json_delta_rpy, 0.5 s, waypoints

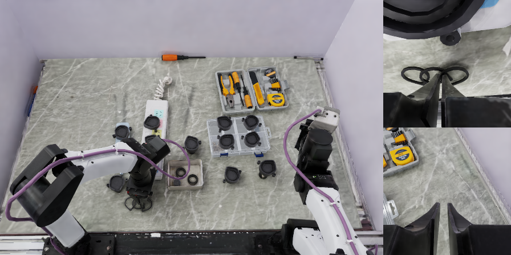R 305 -380 164, 88 -37 -29, -37 -93 7, 10. L 146 136 17, -2 2 -100, -21 -98 -1, 4. Camera -160 -4 976, 51 -2 -86, -1 -100 1

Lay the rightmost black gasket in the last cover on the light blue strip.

{"right": {"position": {"x": -0.1, "y": 0.2, "z": -0.3}, "rotation": {"roll": 0.1, "pitch": 0.0, "yaw": 0.0}, "grip": 0.11}, "left": {"position": {"x": 39.5, "y": 20.4, "z": 71.7}, "rotation": {"roll": -0.5, "pitch": -1.4, "yaw": 9.8}, "grip": 0.00}}
